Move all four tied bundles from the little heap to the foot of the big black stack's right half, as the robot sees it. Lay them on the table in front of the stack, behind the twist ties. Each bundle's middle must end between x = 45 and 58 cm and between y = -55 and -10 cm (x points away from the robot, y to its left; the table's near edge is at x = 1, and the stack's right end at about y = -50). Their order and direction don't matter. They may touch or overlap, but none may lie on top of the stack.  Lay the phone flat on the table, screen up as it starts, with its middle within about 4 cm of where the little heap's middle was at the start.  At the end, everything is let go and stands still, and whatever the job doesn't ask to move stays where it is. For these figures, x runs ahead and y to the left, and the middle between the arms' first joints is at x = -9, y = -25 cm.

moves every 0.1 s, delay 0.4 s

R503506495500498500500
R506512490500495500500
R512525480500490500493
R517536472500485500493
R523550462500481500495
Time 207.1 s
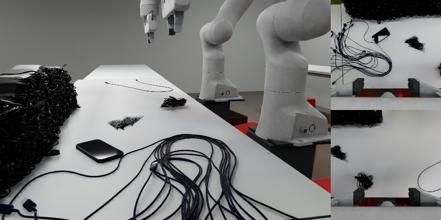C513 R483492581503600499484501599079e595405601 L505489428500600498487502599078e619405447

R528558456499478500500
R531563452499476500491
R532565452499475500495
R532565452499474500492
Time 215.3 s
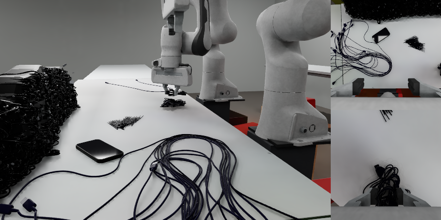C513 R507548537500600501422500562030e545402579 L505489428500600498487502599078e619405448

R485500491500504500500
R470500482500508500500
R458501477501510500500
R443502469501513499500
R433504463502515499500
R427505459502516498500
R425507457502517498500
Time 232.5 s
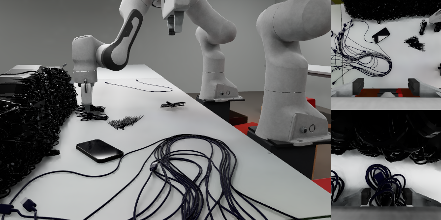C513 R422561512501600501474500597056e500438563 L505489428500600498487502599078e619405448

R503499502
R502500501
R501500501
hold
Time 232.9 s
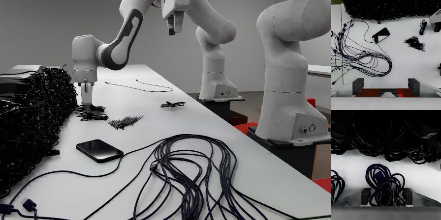C513 R422560513501600501474499597056e500438563 L505489428500600498487502599078e619405448

hold
hold
hold
R499491500
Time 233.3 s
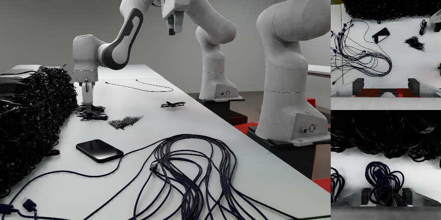C513 R423560513501600501474499596056e501437563 L505489428500600498487502599078e619405448

R499482500
R502465501
R505450501
R527452506
R548459512499499500500
R571478518499498499500
R584492522
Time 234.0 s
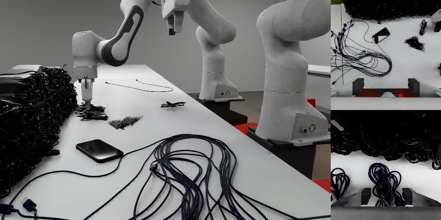C513 R422555513501600501474499596056e502434564 L505489428500600498487502599078e619405448

R590500524499498501500
R591503524
R590502524499499503500
R589500523499499503500
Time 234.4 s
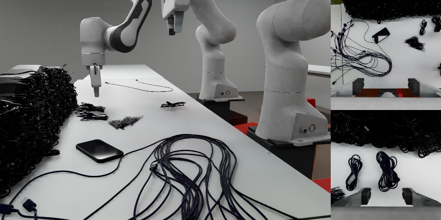C513 R434544515502600502472499596056e511423567 L505489428500600498487502599078e619405448

R588499522499499503505
R587498521499499503505
R585498520498499504505
R583498520498499504500
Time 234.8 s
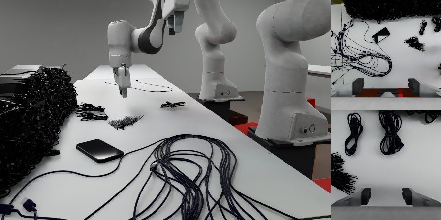C513 R460547522504600502468499595056e522413571 L505489428500600498487502599078e619405448

R573497517498500504500
R563497515498500503500
R545495509498500503500
R531495505497501503500
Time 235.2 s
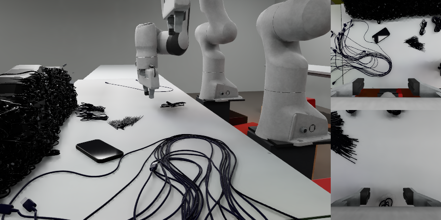C513 R486548528504600503466499594059e533406574 L505489428500600498487502599078e619405448

R516495499497502503500
R507496496497502503500
R501496493497502503500
R499497492498502502500
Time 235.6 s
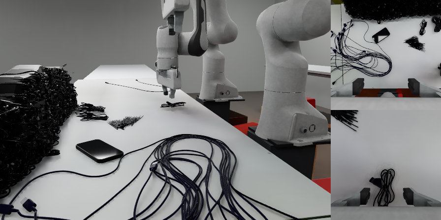C513 R505549534504600503464498593059e542403577 L505489428500600498487502599078e619405448

R499497492498502502500
R499497492498501502500
R499498492
R499498495
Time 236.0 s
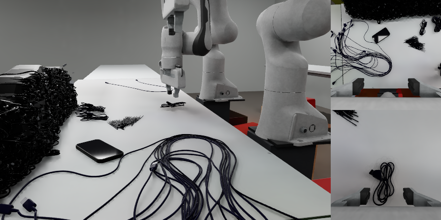C513 R508549535503600503464498593059e545402578 L505489428500600498487502599078e619405448

R499499497
hold
hold
hold
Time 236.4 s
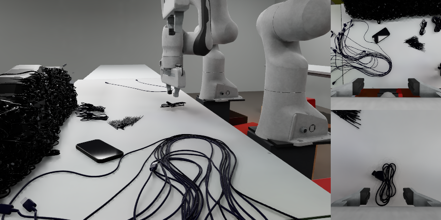C513 R508548534501600501465499594059e545402578 L505489428500600498487502599078e619405448

R498508500
R497515501500499500500
R498524501
R499531501
R500534499
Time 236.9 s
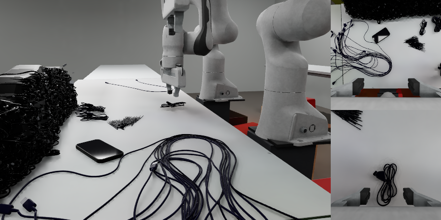C513 R508548533501600501465499594059e545402577 L505489428500600498487502599078e619405448

R499535498
R498531497
R498527497
R498522497
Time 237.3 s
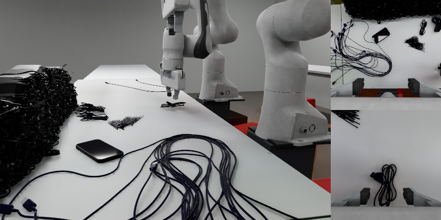C513 R508552534499600500464500593059e541404575 L505489428500600498487502599078e619405448

R498518497
R498513497501499499495
R497510498501499499495
R497507498500499500495
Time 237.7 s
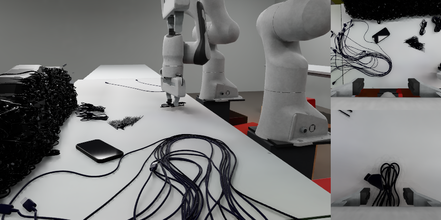C513 R508558534500600500465500594059e535408568 L505489428500600498487502599078e619405448

R498506499500499500495
R498506499500499500495
R499507500501499499495
R499506500501499499495
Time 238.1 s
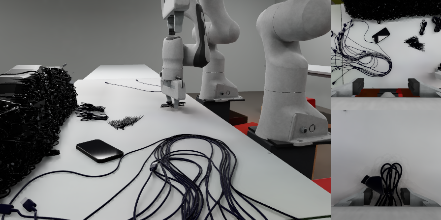C513 R508560534501600501464500593051e533410566 L505489428500600498487502599078e619405448

R499505499500500499495
R499503499500500500495
R499501500500500500495
R499500500500500500495
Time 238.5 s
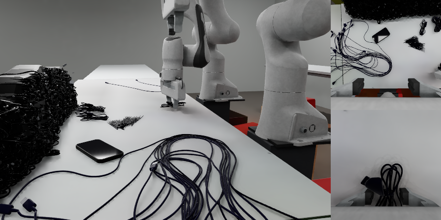C513 R508561534501600501464500593040e532410565 L505489428500600498487502599078e619405448

R501498501500500500495
R501497501500500500495
R501497501500500500495
R501498501500500500495
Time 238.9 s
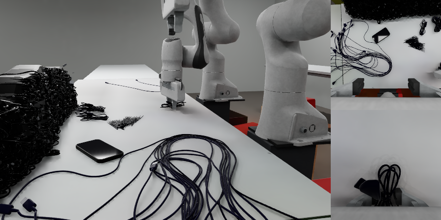C513 R507562534501600501464499593027e531411564 L505489428500600498487502599078e619405448

R501498501500500500495
R502498501500499500495
R502491501500499499508
R502485501
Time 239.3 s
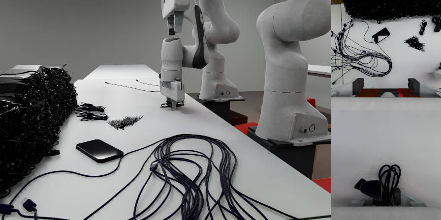C513 R507562534501600501464499593023e531411564 L505489428500600498487502599078e619405448

R502473501
R502463502501499500495
R501462504501499500495
R502464508502499501495
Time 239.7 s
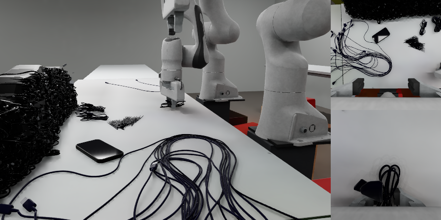C513 R507561533501600500464500593020e532410565 L505489428500600498487502599078e619405448

R504474511502498501495
R506483512502498500495
R506489512502499500508
R505492511
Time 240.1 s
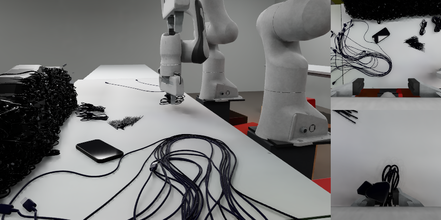C513 R506555531502600499465501594018e534407571 L505489428500600498487502599078e619405448

R505493511
R504493510
R503493508
R502494506
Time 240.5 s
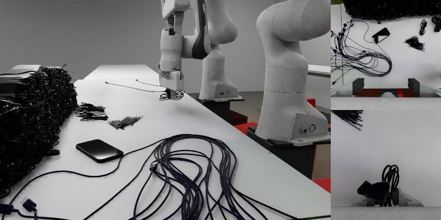C513 R506551531501600499464501593017e539404575 L505489428500600498487502599078e619405448

R501496503
hold
hold
R500502499
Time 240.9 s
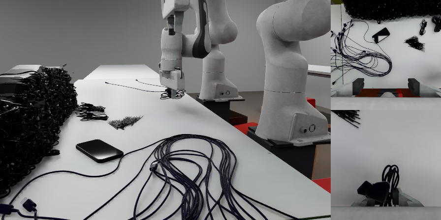C513 R507550533501600501464500593017e541403576 L505489428500600498487502599078e619405448

R500502499
R500502499
R500502499
R500502499
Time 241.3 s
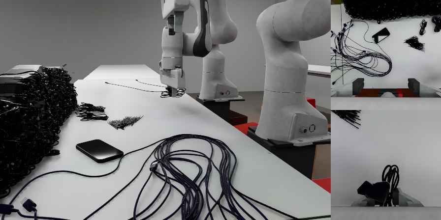C513 R508549534501600501464499593017e543402577 L505489428500600498487502599078e619405448

R500502499
R500502499
R500502499
R500502499
R499502498
R499501498
R498500498
R498500498
R498500498
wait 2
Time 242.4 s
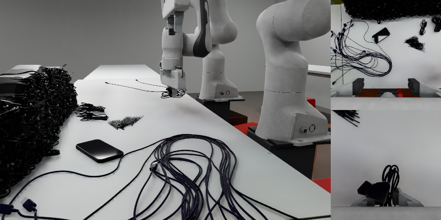C513 R508550534501600501464499593017e543403577 L505489428500600498487502599078e619405448

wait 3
R490500501
R481500503
R462500506500501500500
R446501509
R430502511501502499500
R419503512
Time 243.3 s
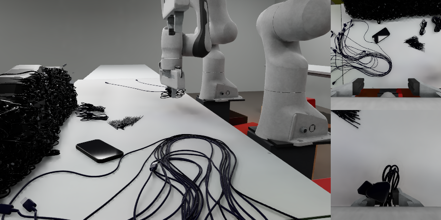C513 R507550534501600501464499593017e542403577 L505489428500600498487502599078e619405448

R414504512502502498500
R412505511501502498500
R412506510501502498500
R412506509501502497500
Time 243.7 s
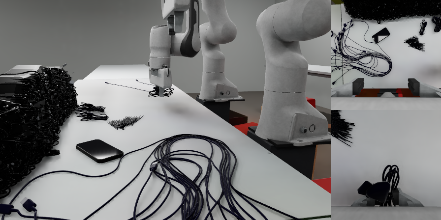C513 R491549536499600500466500594017e536404578 L505489428500600498487502599078e619405448

R412506508501502497500
R411506507501502497500
R411506506501502497500
R411507506501502497500
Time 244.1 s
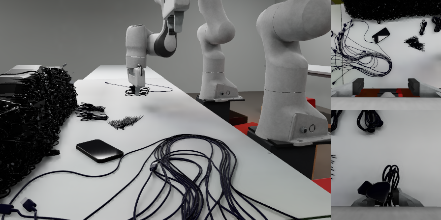C513 R465549541498600500469500595017e525409579 L505489428500600498487502599078e619405448

R420514505500502497500
R429521503500501497500
R452527500
R471530497
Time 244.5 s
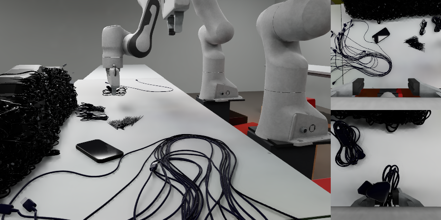C513 R439549545499600501472499596017e513417579 L505489428500600498487502599078e619405448

R486526495
R493520495
R495509496
R496502496
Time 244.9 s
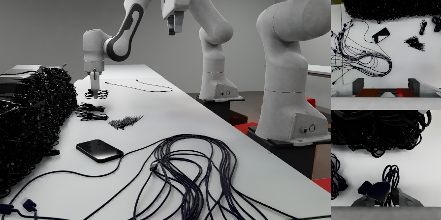C513 R420554548499600501474499596017e503426579 L505489428500600498487502599078e619405448

R497500497
R497500497
R497500497500500500540
R498500497500500500540
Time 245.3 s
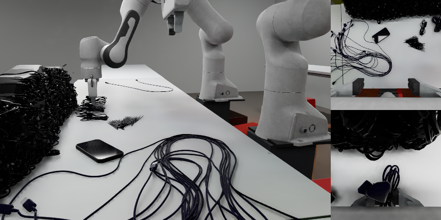C513 R418561547501600501474499597017e498432579 L505489428500600498487502599078e619405448

R498500497500500500530
R499499498500500500509
R500498499
hold
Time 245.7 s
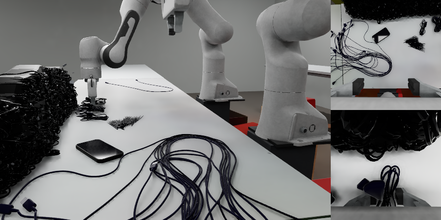C513 R418561547501600501474499597041e498432579 L505489428500600498487502599078e619405448

hold
R501499501
R501499501
R501499501
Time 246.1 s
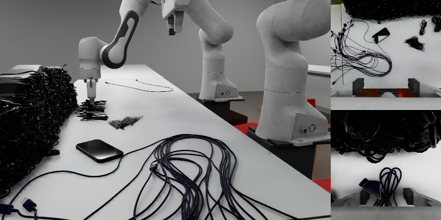C513 R417561546501600501474500596059e498433578 L505489428500600498487502599078e619405448

R501499500
R502499500
R501499500
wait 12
R501490500 L495506498500503500500
R501481500 L489513496500507500500
R502462502 L477526491500514500500
R503447504 L467538487500519500500
R511438519 L455552482501525499500
R519435534500501500500 L447561479501529498500
